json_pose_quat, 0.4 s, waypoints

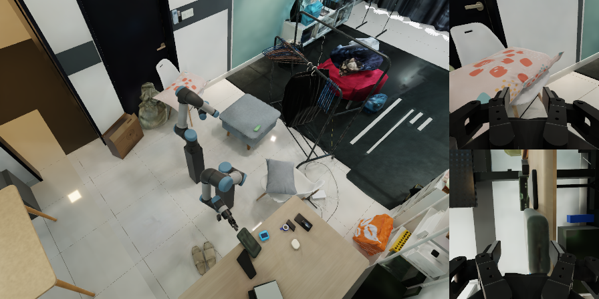R -289 -712 790, -11 -99 -4, 4 3 -100, 62. L 389 633 700, 46 85 -25, 85 -50 -17, 43. Camera -817 -1176 2728, 39 45 -80, 75 -66 0
{"right": {"position": [-0.289, -0.712, 0.790], "rotation": [0.026, -0.053, -0.718, 0.693], "gripper": 0.062}, "left": {"position": [0.389, 0.633, 0.700], "rotation": [0.360, -0.710, -0.345, -0.497], "gripper": 0.043}}

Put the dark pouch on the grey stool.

{"right": {"position": [-0.276, -0.706, 0.765], "rotation": [0.028, -0.028, -0.709, 0.704]}, "left": {"position": [0.388, 0.633, 0.700]}}
